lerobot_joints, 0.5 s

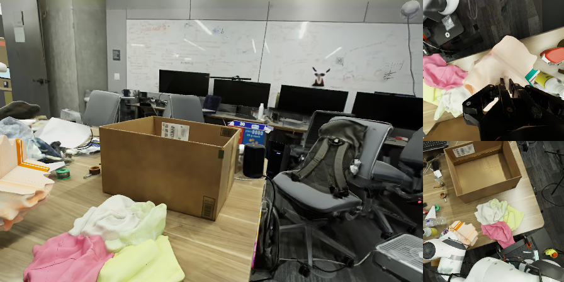R joints 13 13 31 -123 -9 133 75, 404 385 255, -3 0 -100, 45 89 -1, 10. Camera 3 -264 436, 96 12 -25, 15 -99 9
{"j1.pos": 12.9, "j2.pos": 12.8, "j3.pos": 31.1, "j4.pos": -123.2, "j5.pos": -8.5, "j6.pos": 132.5, "j7.pos": 75.4, "grip.pos": 12}

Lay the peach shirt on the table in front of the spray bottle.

{"j1.pos": 15.8, "j2.pos": 19.2, "j3.pos": 28.1, "j4.pos": -124.3, "j5.pos": -15.3, "j6.pos": 139.7, "j7.pos": 81.3, "grip.pos": 1}
